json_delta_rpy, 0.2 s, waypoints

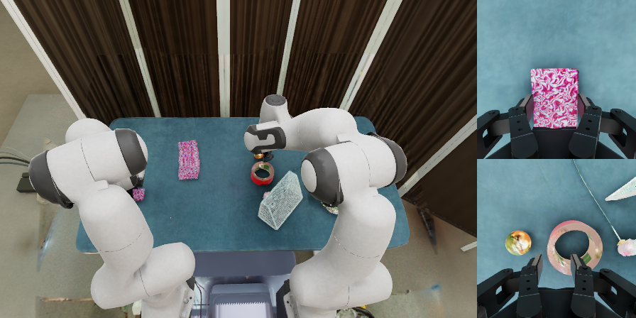R 544 -88 122, 0 1 -100, -97 -23 -1, 36. L 383 463 27, -3 0 -100, -100 -8 3, 53. Camera -152 26 1131, 55 0 -83, 3 -100 3

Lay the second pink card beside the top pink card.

{"right": {"position": {"x": 9.7, "y": 8.3, "z": -24.0}, "rotation": {"roll": -0.6, "pitch": 0.2, "yaw": -0.7}}, "left": {"position": {"x": 0.0, "y": 0.0, "z": -10.0}, "rotation": {"roll": -0.3, "pitch": -1.7, "yaw": -0.4}}}
